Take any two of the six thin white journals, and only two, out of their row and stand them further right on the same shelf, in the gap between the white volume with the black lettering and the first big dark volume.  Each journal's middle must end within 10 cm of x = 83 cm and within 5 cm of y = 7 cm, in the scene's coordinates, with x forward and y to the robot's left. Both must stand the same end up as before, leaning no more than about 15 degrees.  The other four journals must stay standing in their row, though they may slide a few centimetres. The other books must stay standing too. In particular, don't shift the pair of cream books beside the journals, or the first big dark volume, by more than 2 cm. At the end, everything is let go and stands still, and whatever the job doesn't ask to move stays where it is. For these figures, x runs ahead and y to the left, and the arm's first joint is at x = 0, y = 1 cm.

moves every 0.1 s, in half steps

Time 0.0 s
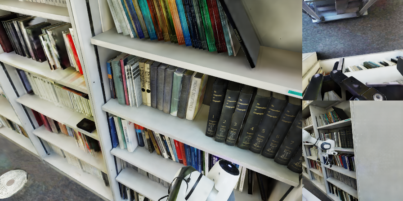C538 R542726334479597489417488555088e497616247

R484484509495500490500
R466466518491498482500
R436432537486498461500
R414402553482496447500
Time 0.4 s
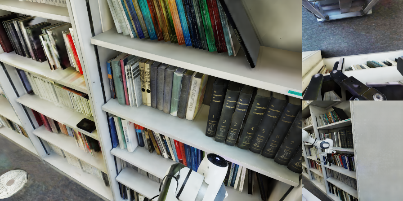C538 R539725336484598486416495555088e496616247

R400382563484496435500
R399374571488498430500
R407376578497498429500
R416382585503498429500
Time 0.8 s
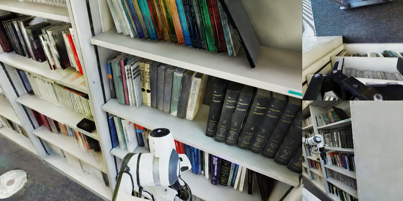C538 R520706349522596482418529550088e489616245

R421388593511498432500
R424394605517498434500
R423402617523496438500
R425406626528494442500
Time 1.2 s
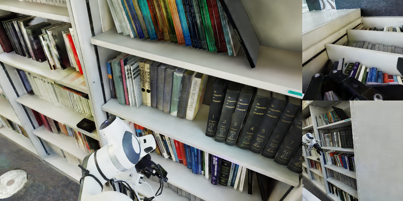C538 R507691363554584494430549551088e487617250

R424412635533492446500
R425414639538490450500
R424420645545488456500
R426424648550486460500
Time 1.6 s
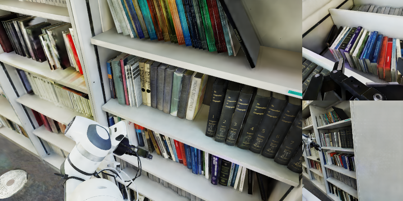C538 R495678383574565516439555557088e486618260

R429428651552484467500
R428432653555482470500
R428438659557478477500
R429444664559474482500
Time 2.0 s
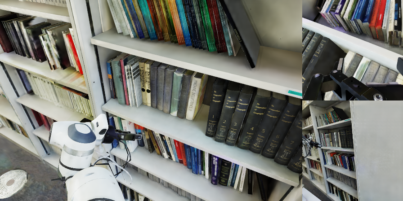C538 R484667404580543541441547565088e487620271

R429450670561470489500
R432454671561466494500
R434460674560464497500
R436464675559462501500
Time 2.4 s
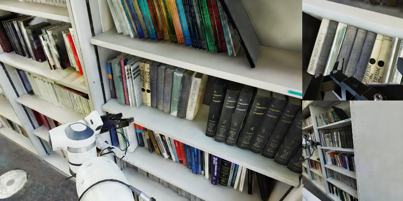C538 R474660428572522566431530566088e487624282

R443474664552464503500
R450482652547466506500
R458488627536472506500
R465490607530476506500
